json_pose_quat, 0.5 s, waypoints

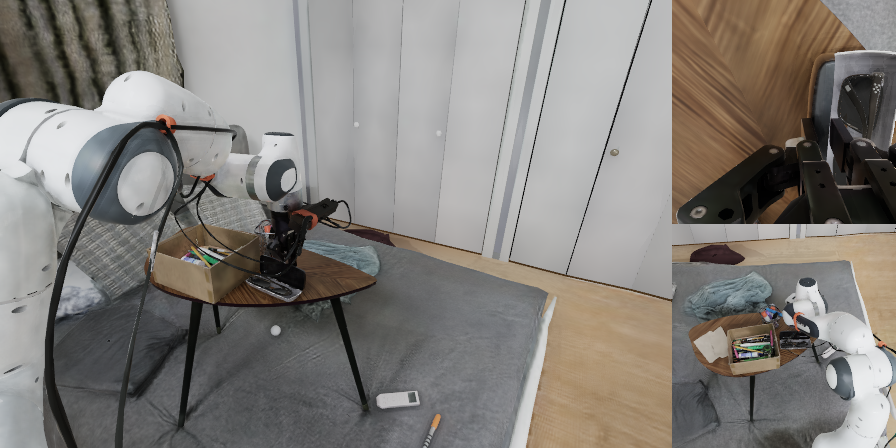R 633 -8 75, 5 1 -100, -99 15 -5, 17. Camera -84 -475 567, 83 38 -41, 42 -91 -1
{"arm": {"position": [0.633, -0.008, 0.075], "rotation": [0.023, -0.650, 0.759, -0.014], "gripper": 0.017}}

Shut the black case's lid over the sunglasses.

{"arm": {"position": [0.629, -0.010, 0.069], "rotation": [0.082, -0.643, 0.755, -0.097], "gripper": 0.000}}
